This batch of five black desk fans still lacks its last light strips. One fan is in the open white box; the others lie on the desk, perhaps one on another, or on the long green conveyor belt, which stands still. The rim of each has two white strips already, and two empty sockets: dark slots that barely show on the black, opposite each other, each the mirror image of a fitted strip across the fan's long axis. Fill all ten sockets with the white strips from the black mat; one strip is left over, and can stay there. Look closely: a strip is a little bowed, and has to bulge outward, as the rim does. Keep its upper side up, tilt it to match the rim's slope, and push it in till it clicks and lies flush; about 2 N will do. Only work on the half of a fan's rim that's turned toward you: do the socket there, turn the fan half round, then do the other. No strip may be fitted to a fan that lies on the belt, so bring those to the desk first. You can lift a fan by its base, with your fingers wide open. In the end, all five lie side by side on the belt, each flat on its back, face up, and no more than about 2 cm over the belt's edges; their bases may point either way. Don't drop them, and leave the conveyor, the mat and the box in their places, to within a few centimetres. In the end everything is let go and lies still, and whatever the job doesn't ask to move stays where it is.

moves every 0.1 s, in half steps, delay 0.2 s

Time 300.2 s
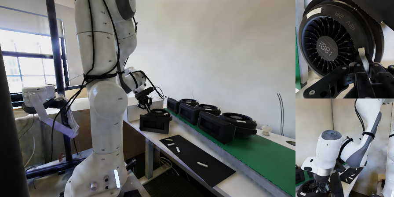C511 R501567469543589515417546468011e458437370

R509514495
R511516494
R511518494
R509518495
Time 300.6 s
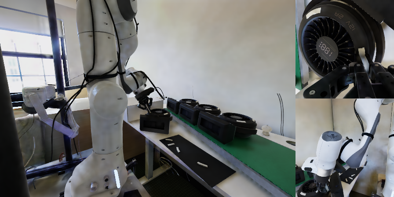C511 R501567469544589516417546470011e459437371

R505514497
R504508498
R503506496
R503506496
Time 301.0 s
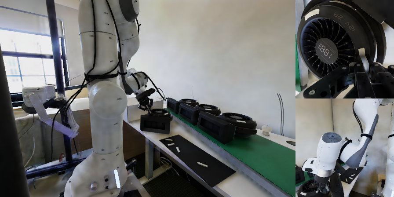C511 R502569469543589516417546469011e460437371

R503508496
R503508496
R503508496
R502502499500502500514
R500498500500500500509
R496486497500500500509
R491474496
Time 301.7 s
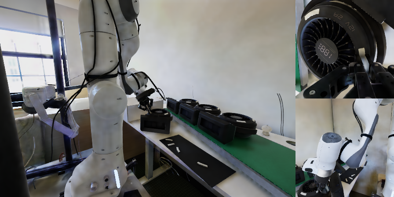C511 R502569469543589516417546469020e460437371

R490452481495490503500
R488430465488482504500
R496420437479464507540
R501418413473448510540
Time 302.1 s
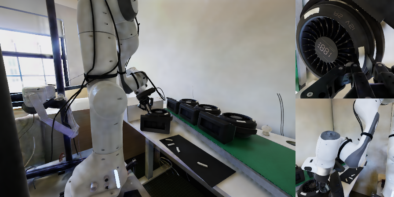C511 R502566468539591514416541465020e457437368

R514434390465426519540
R520452376459408529540
R525474378461398537540e508496414
R528488383461390546534e531496438
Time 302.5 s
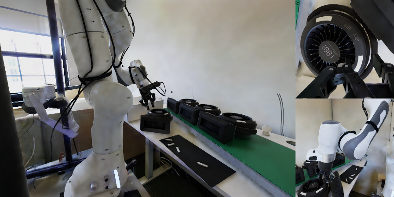C511 R505557458530595510427530439052e450436359

R522506402468398546525e542496464
R517518421476406544515e547496486
R503526451485430535505
R492530481491456525500
